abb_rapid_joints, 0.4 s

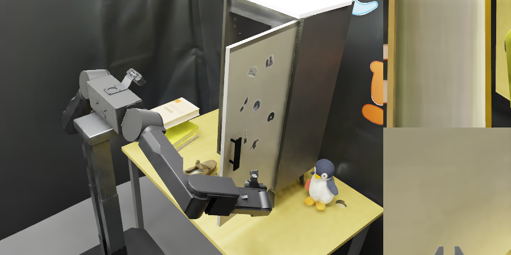R joints 29 80 -10 -73 -24 67 -53, 292 -474 361, 49 85 -20, 86 -50 0, 7. L joints -12 -36 -1 72 -50 28 36, 377 390 195, 90 -43 2, 2 -1 -100, 44. Camera -552 -1254 1394, 49 66 -56, 80 -59 0
T_ROB_R: MoveAbsJ [28.7,79.9,-10.0,-73.0,-24.1,67.2,-52.8], vmax, fine, tool0;
T_ROB_R: g_MoveTo 6.7;
T_ROB_L: MoveAbsJ [-12.1,-35.6,-1.1,72.2,-49.9,28.1,36.1], vmax, fine, tool0;
T_ROB_L: g_MoveTo 43.8;

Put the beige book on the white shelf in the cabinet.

T_ROB_R: g_MoveTo 5.7;
T_ROB_L: MoveAbsJ [-26.2,-45.6,2.1,94.7,-44.5,21.9,36.4], vmax, fine, tool0;
T_ROB_L: g_MoveTo 0.0;
